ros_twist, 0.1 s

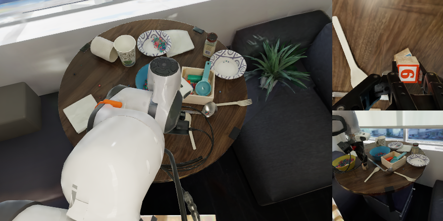R 405 -104 50, 0 0 -100, 9 100 0, 31. Camera 51 -113 861, 45 1 -89, 1 -100 0

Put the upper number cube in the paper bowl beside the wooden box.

twist: {linear: {x: -0.001, y: 0.001, z: 0.045}, angular: {x: 0.00, y: 0.00, z: 0.00}}
gripper: {position: 0.000}
